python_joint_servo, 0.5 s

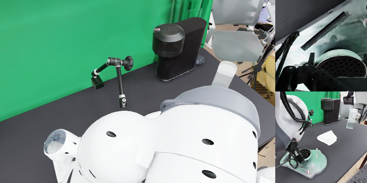R joints 62 27 -23 -131 -1 147 130, 402 275 39, -1 -24 -97, 100 1 -1, 81. Camera 79 272 871, 59 -27 -76, -42 -91 0
arm.servo_j([1.089, 0.467, -0.402, -2.284, -0.010, 2.559, 2.271])
arm.gripper.move(0.081)

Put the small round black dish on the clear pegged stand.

arm.servo_j([1.089, 0.478, -0.401, -2.270, -0.010, 2.554, 2.297])
arm.gripper.move(0.042)
